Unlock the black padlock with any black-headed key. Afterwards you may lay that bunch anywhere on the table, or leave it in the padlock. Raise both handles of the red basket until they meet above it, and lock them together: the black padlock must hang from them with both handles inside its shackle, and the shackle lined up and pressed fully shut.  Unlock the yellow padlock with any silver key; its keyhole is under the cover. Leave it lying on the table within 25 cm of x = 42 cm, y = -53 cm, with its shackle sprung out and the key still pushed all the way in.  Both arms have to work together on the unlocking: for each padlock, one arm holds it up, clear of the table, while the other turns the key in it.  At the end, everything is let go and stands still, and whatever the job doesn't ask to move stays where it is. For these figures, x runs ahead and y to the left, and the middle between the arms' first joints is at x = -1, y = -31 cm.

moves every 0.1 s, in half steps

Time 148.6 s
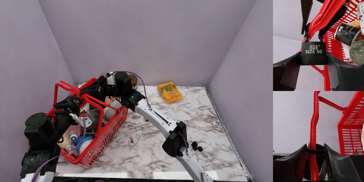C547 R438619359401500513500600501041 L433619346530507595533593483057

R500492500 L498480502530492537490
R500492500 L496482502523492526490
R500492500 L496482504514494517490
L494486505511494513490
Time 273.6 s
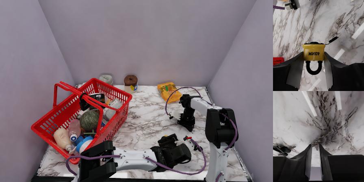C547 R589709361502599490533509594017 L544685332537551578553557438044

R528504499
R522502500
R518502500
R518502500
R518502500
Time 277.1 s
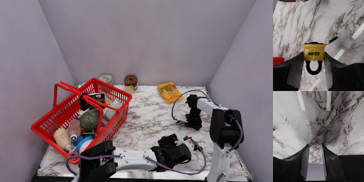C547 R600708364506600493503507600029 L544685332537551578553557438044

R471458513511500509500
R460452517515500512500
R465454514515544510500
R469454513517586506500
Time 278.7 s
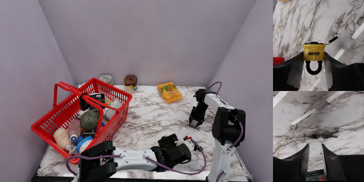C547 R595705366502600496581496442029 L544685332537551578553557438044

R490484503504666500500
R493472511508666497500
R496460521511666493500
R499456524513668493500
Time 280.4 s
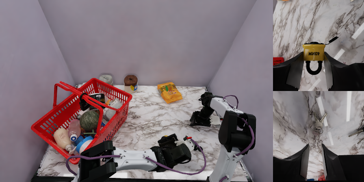C547 R595702367501600499474499403029 L544685332537551578553557438044

R497504494
R498504496
R498504498
R500504498
R500504498
R500504498
R508512495500508502500
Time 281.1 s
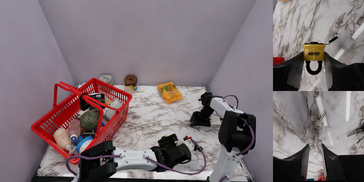C547 R595702366500600498474498403029 L544685332537551578553557438044

R513520491500518504500
R513518493502518504500
R518514502506522501500
R515506512510522501500
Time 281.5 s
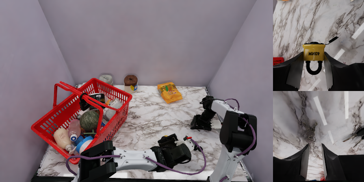C547 R596706363498600494468494405029 L544685332537551578553557438044

R514504515510522501500
R512502517510516501500
R510502519510512499500
R508504519510508499500
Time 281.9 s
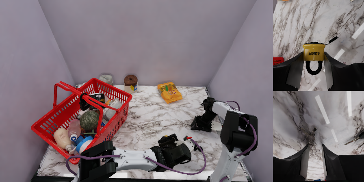C547 R597708363496600496463494407029 L544685332537551578553557438044

R506508515508506497500
R506504513508506497500
R505502511506506497500
R505502511506506497500
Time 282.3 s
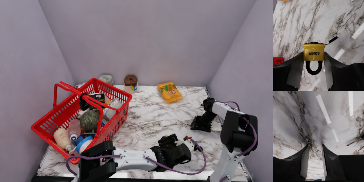C547 R597709363496600497462496407029 L544685332537551578553557438044

R505502511506506497500
R505502511506506497500
R505502511506504497500
R505500510504504498500
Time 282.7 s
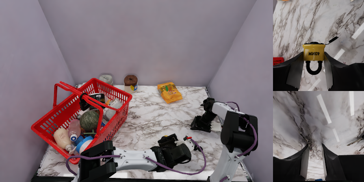C547 R597709363496600498461496408029 L544685332537551578553557438044

R505502508
R505500506
hold
hold
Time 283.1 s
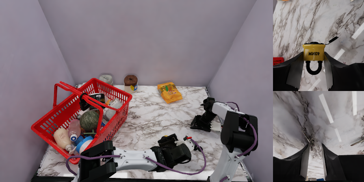C547 R598709365497600500460499408029 L544685332537551578553557438044

hold
R502500496
R502500496
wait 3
R502494498498500500507
R500488498498500500507
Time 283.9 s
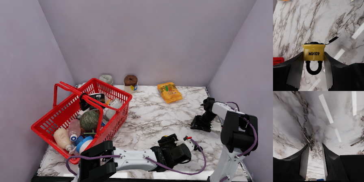C547 R598709364497600499460498408033 L544685332537551578553557438044

R502486502500500500505
R505482508
R506484515
R506484521
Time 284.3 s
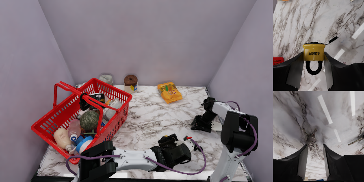C547 R598708364497600498460497409036 L544685332537551578553557438044

R504488520
R502494514
R499500506
R499502506
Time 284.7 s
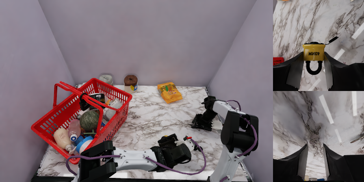C547 R599706366498600499460499409036 L544685332537551578553557438044

R499502506
R499502508
R499502506
R499504506
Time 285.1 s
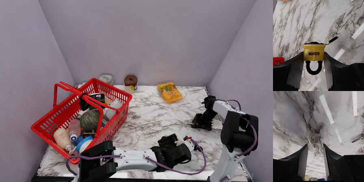C547 R599706366498600500460499409036 L544685332537551578553557438044

R498504502
hold
hold
hold
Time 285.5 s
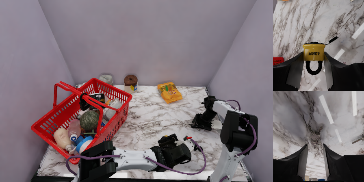C547 R599707366498600499460498409036 L544685332537551578553557438044

hold
R498504500
R500510500
R500512500
R500516500
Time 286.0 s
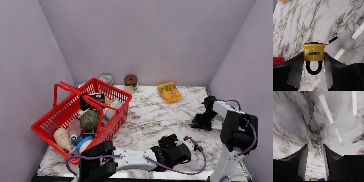C547 R599707366497600499459498409036 L544685332537551578553557438044

R500518500
R500518498
R500516496
R500514496
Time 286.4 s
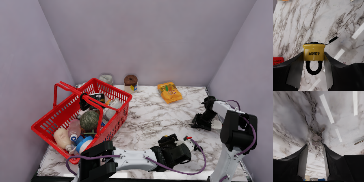C547 R599707367498600500459499409036 L544685332537551578553557438044

R497514492
R497514492
R497514492
R497512492
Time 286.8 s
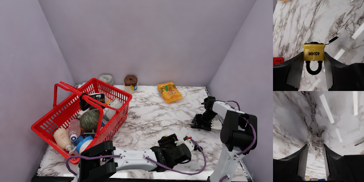C547 R599708367497600500459499409036 L544685332537551578553557438044

R497508494
R498504498
hold
hold
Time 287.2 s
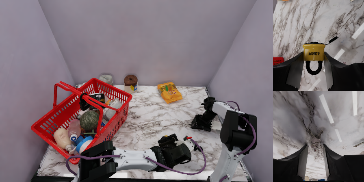C547 R599709366497600500459499409036 L544685332537551578553557438044

R500502500500498500490
R500504500500498500490
R500504498498500500473
R500504498498500500480
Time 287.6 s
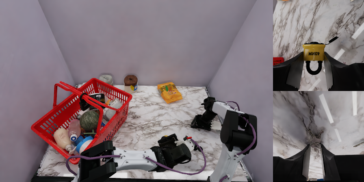C547 R599709366497600500460499408024 L544685332537551578553557438044

R500504498498500498484
R502502500498500498484
R500504498498500498484
R500502498
R500502500
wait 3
R502502500
R504502498
R504502498
R504502500
hold
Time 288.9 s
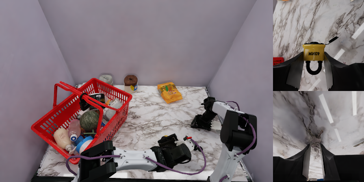C547 R599709366497600500460498408024 L544685332537551578553557438044

hold
hold
hold
R502502500500500500514
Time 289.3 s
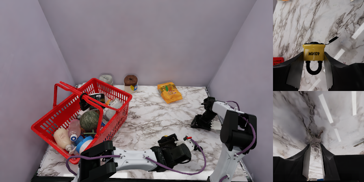C547 R599709366497600499460498408024 L544685332537551578553557438044

R502502500500500500513
R502502500500500500512
R503504506
R503504506
R503504506
R503504506
R503502506504502498505
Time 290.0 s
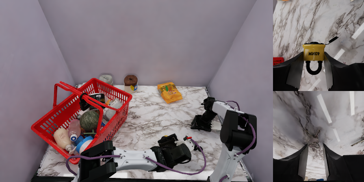C547 R598709365496600497461496408035 L544685332537551578553557438044

R503500506504502498505
R502498504504508498500
R502498504506518497500
R502498500506526497500
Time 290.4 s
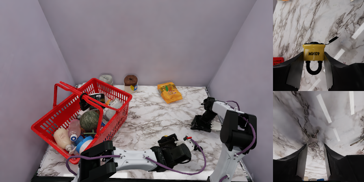C547 R598709365496600497459495409039 L544685332537551578553557438044

R502498498506532497500
R502500498504526498500
R504502500504518498500
R506502499504512498500
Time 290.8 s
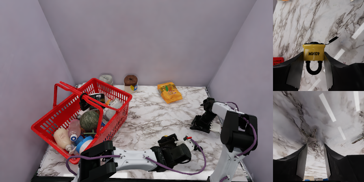C547 R598709365496600498451496413039 L544685332537551578553557438044

R506502497502510498500
R506502495502508498500
R506500495502508498500
R506502495502506498500
R506502495502506498500
R506500495502506496500
R506502495502506496500
R506500497502506498500
R506502495502506498500
R506500495502506498500
R506502495502506496500
R506502495502506496500
R508502495502506498493
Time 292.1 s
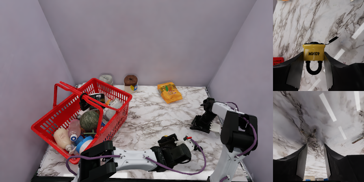C547 R598709365496600498450496413038 L544685332537551578553557438044

R508502495502506498493
R508502495502506498486
R505502491502506498491
R503502490500506498494
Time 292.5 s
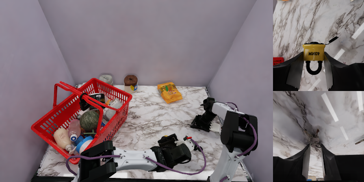C547 R598709366497600501449499414025 L544685332537551578553557438044

R503502488
R503502490
R503502490
R503502490496500500483
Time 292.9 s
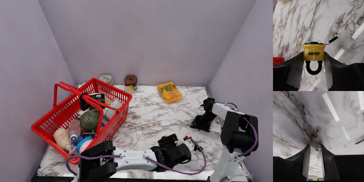C547 R598709366497600501448499415023 L544685332537551578553557438044

R503502490498500500483
R503502492498500498487
R503502492498500498491
R503502492498500498491
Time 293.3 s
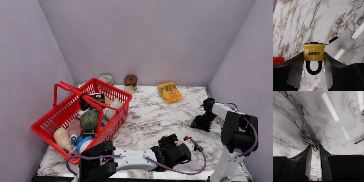C547 R598709366497600501448499415017 L544685332537551578553557438044

R503502492498500498491
R503502494
R503502494
R503502492
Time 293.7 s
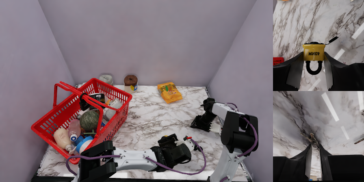C547 R598709366497600501448499415017 L544685332537551578553557438044

R503502494
R503502494
R503502492
R503502492
R503502492
R503502492
R503502492
R503502492
R503502492
R503502492
R503494492
R503486492
R501472490
R499458488
R494446487
R492432485
R489432491
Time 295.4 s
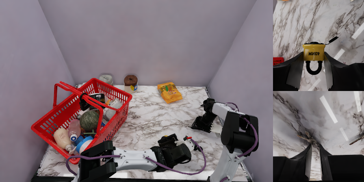C547 R599709362498600495447495415017 L544685332537551578553557438044

R490434503506500503490
R492436515512500503490
R490436521517498504490
R490436523517498504490
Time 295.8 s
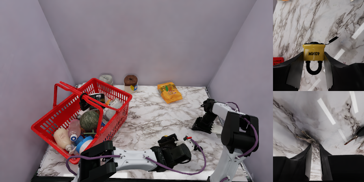C547 R599708360499600492447493416017 L544685332537551578553557438044

R491438525517498504490
R490442523517498504490
R490460517513498505490
R491484507504498504490
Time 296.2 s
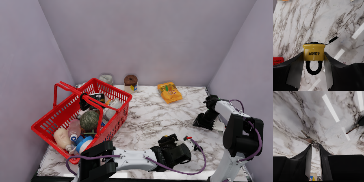C547 R599700364499600500447500415017 L544685332537551578553557438044

R492502501
R494510499
R496512500
R496512500
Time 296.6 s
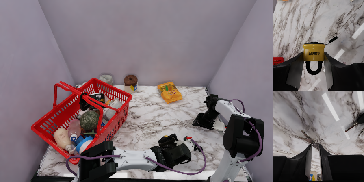C547 R598699364498600501447499415017 L544685332537551578553557438044

R498512500
R498512500
R500512500
R502510500
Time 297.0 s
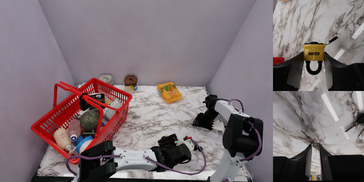C547 R597700363497600499447498415017 L544685332537551578553557438044

R502506500
hold
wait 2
R494500505502484500490
R485502510502470500490
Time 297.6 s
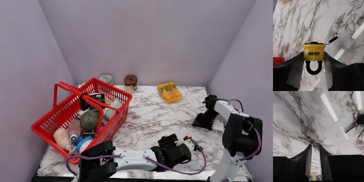C547 R597700363497600499449498414017 L544685332537551578553557438044

R477504513502456500490
R473504515500446500490
R471504511500442500490
R473502509498442500490
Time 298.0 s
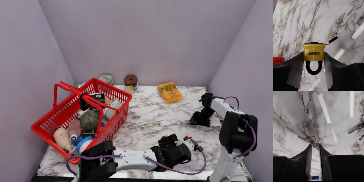C547 R593701367498600500470499404017 L544685332537551578553557438044

R474502503496442500490
R474504501496442500490
R474504499496440500490
R474506497496440500490
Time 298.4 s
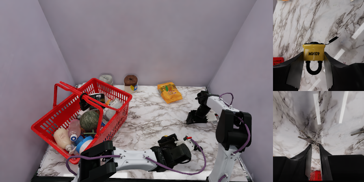C547 R589702369498600500497500400017 L544685332537551578553557438044

R474512485496454500490
R475520475496468500490
R478526462496482500490
R481530458496490500490
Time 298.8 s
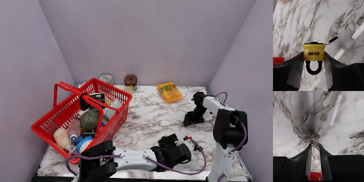C547 R585706366497600496513496401017 L544685332537551578553557438044

R487516471
R490502483506498499490
R491492491510498499490
R491492489508498499490
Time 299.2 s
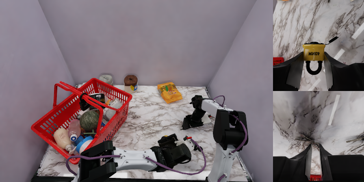C547 R584709363497600496514496401017 L544685332537551578553557438044

R490494485
R490496483
R490498479
R487500475
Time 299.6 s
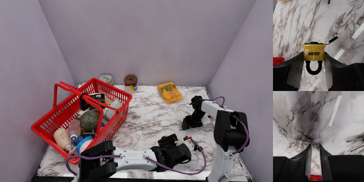C547 R583709363498600498515498401017 L544685332537551578553557438044

R485502473
R487500475
R491500477
R494500481
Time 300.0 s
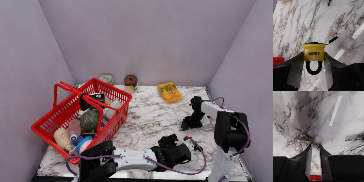C547 R582709362498600499516499401017 L544685332537551578553557438044

R496502480
R496500480
R496500480
R496502482
